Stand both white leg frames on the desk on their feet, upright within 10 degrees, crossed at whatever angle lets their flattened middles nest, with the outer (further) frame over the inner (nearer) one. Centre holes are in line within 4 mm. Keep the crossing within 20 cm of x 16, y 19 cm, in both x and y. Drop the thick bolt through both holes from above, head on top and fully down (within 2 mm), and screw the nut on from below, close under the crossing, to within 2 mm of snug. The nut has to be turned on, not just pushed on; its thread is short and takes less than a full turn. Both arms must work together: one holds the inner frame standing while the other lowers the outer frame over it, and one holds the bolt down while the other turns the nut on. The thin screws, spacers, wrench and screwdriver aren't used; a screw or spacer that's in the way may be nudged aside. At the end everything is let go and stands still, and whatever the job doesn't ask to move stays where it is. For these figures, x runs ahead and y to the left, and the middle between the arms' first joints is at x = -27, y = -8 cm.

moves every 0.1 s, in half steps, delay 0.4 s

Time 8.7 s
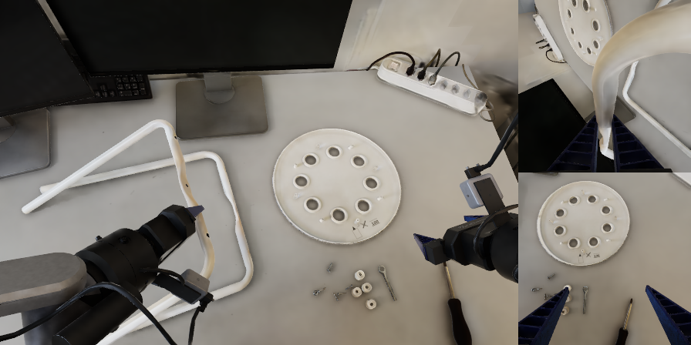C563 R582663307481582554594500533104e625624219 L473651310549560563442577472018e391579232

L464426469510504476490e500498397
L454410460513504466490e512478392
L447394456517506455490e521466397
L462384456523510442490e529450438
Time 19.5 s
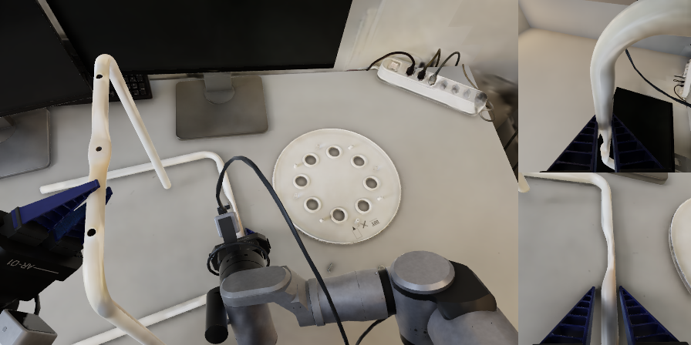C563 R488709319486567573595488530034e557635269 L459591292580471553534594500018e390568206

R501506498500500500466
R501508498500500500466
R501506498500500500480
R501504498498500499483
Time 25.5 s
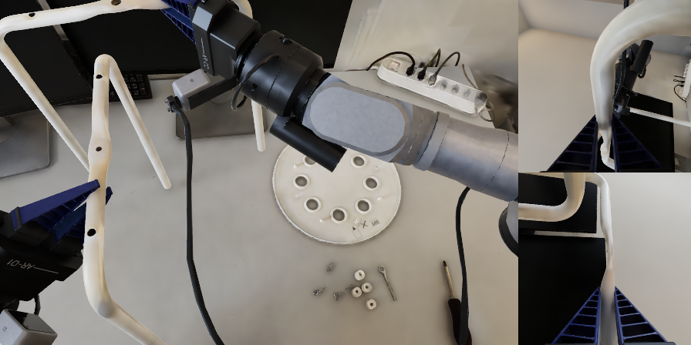C563 R464585360414492551502401487018e580590285 L459591292580471553534594500018e390568206

R500494500
R500496500
hold
hold
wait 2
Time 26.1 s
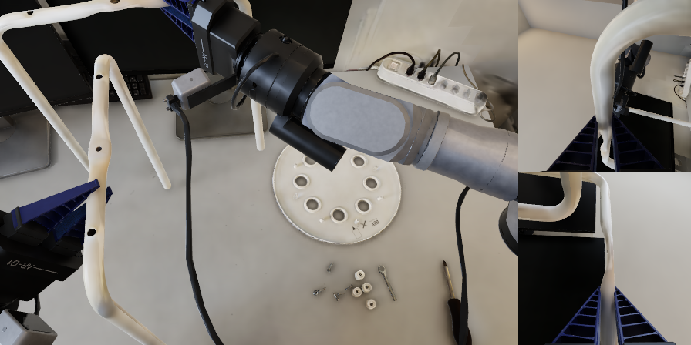C563 R464585360414491551503401487018e580590285 L459591292580471553534594500018e390568206

L500502500e499500502
L506506502499502502490e500500506
L512510502499504504490e499500515
L518516504499506504490e500502521
L522520503499506504490e498506525
L524522504499506504490e498508527
L526522504501506504490e498512527
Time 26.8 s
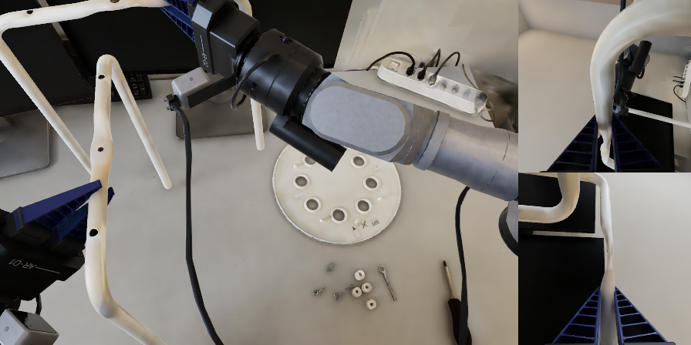C563 R464584360414491551503401487018e580590285 L460592292581472552533594500018e390569207

L524522504501506503490e495518528
L522520505501506498490e495524523
L517518506e494528519
L511516506503500497490e494532511
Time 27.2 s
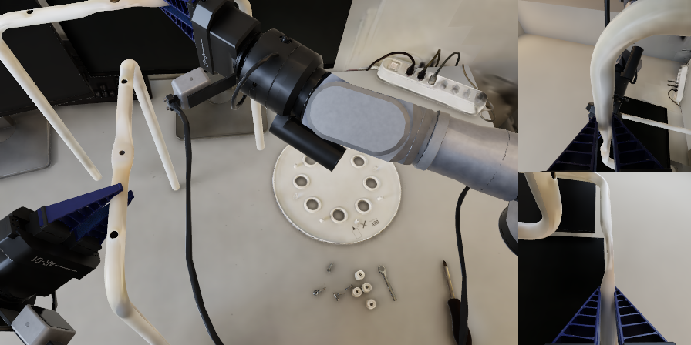C563 R464584360414491551503401487018e580590285 L466596293584474548531595498018e389570212

L504516508504498495490e492538504
L495512509502496494490e491540495
L488510511501492496490e492534487
L484508512503490497490e494528486
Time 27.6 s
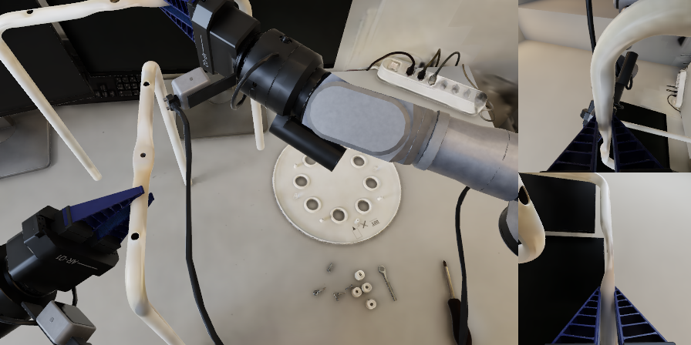C563 R464584360414491551503401487018e580590285 L470599293585472545532595500018e388575216

L482506509503492497490e496524486
L483504507503492499490e496520486
L486502506503494499490e497514489
L491502503e498508493
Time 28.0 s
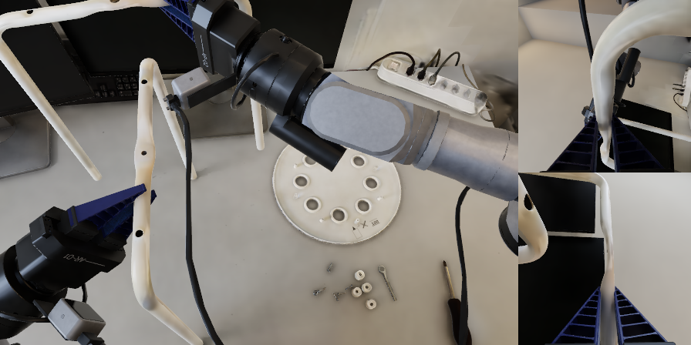C563 R464584360414491551503401487018e580590285 L468600295582467547535593504018e387581215

L495502503e499504497
hold
hold
hold
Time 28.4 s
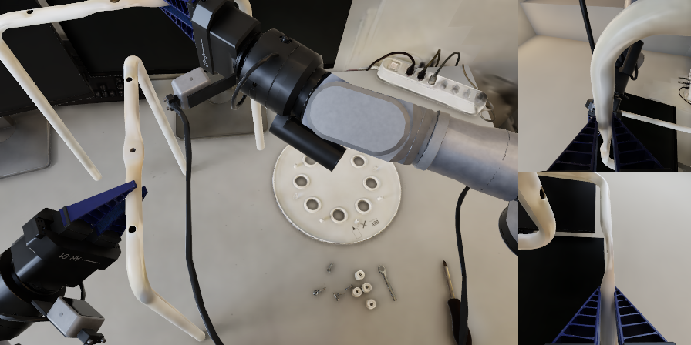C563 R464584360414491551503401487018e580590285 L466600296580465550536593507018e386584213

hold
R500500494e504500499
R499504477503496499490e511498497
R499508451504494499490e523498495
R502518429504492499490e534498492
R502524408503490499490e540496488
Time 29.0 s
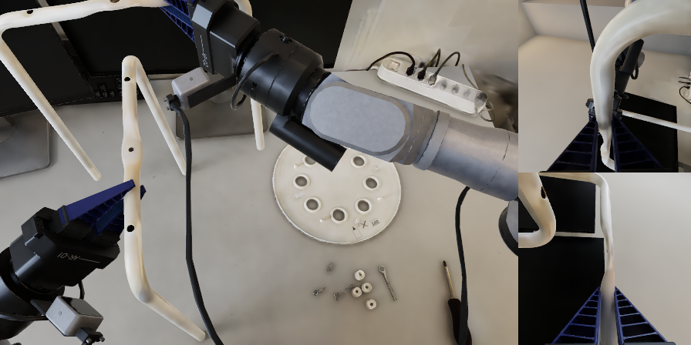C563 R464584360414491551503401487018e581590284 L465600297580465550536593507018e386585213

R506528397503490499490e543496484
R510530390501490498490e543496483
R517532390499490497490e543494483
R520528399496492499490e540494481
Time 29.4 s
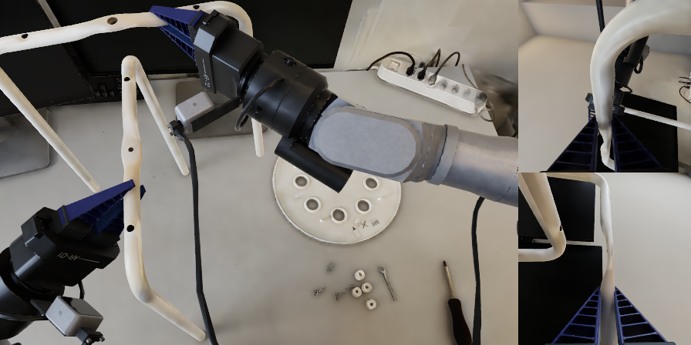C563 R465586347412489547503401484018e586589283 L465600297579465550536593507018e386585213

R518524411496494501490e533496483
R516518430496494501490e525498487
R510512457e516498490
R506506483e506500496
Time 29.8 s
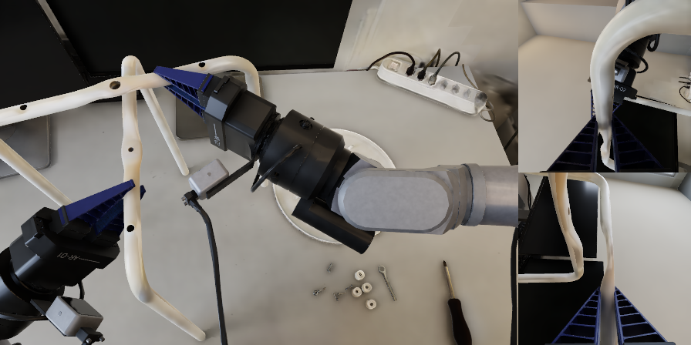C563 R469591326410490542504401484018e594588279 L465600297579465550536593507018e386585213

R501504496
R500504500
hold
hold
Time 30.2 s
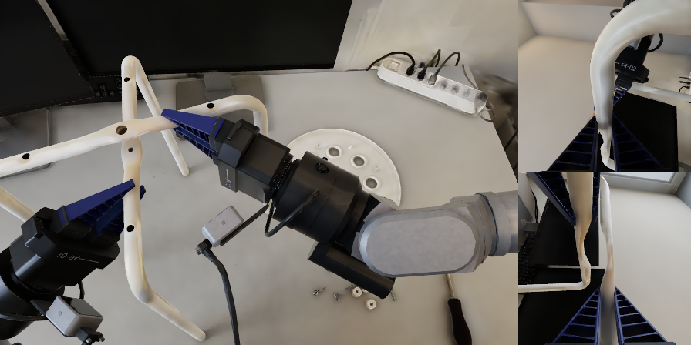C563 R471593316409490539505401486018e598588278 L465600297580465550536593507018e386585213

hold
R498510499
R498516499503500499490
R498518499
R500512500
R498512499
R500512500 Le498516487
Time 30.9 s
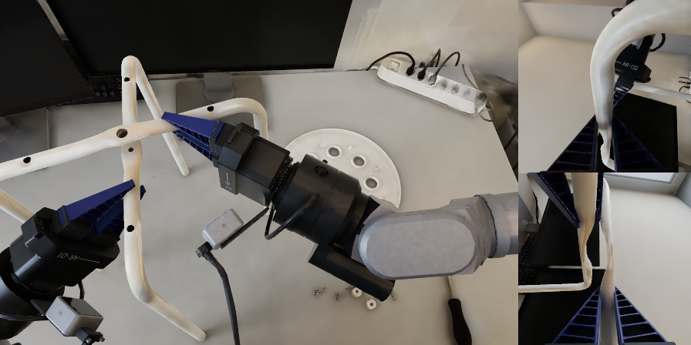C563 R470595316409490539505401485018e598588278 L465600297580465550536593507018e386585213

R500512500 Le497520482
R500508500
R500508500
R500508500
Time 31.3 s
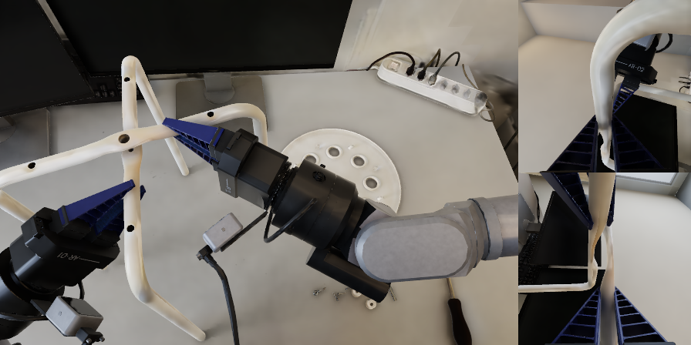C563 R470597316409490539504401485018e598591278 L466600296580465549536593507018e386585213

R500510500 Le499524479
R498508499 Le499530477
R500506500
R501506498
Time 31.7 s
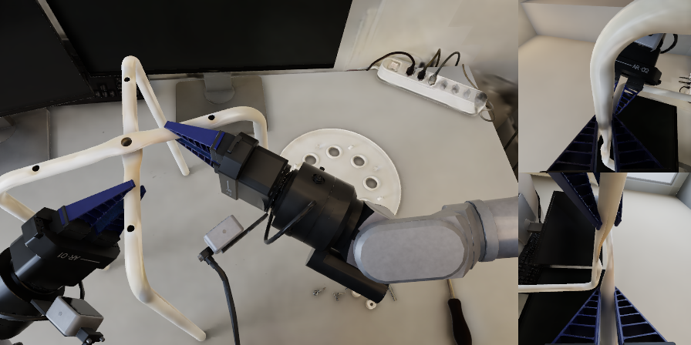C563 R470599316409490539504401485018e598592278 L465600296580465550536593507018e386588211

R500508500
R500508500 Le500536473
R500508500 Le502542469
R499510497 L495500503
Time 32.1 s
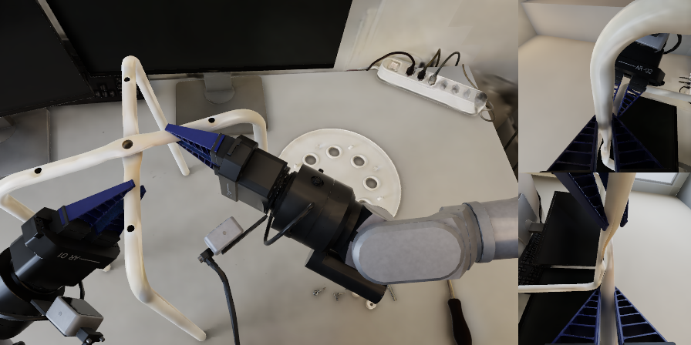C563 R470600316409490539504401484018e598593278 L465600296579465550536593507018e386591208

R499510497
R499508497 L500498500
R499508497 L500494500e504532474
R499508497 L500494500e505536472
